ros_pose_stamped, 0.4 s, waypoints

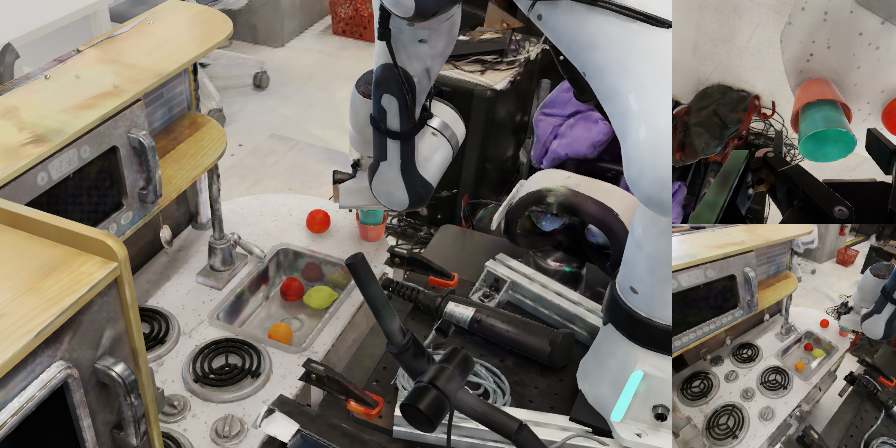R 522 -366 63, 19 -36 -91, 88 47 0, 74. Camera 1 728 856, 39 -72 -57, -88 -48 0
pose: {position: {x: 0.5219, y: -0.3661, z: 0.0632}, orientation: {x: 0.504, y: 0.838, z: -0.108, w: 0.180}}
gripper: {position: 0.0743}

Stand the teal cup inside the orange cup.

pose: {position: {x: 0.5160, y: -0.3550, z: 0.1020}, orientation: {x: 0.504, y: 0.838, z: -0.110, w: 0.177}}
gripper: {position: 0.0872}
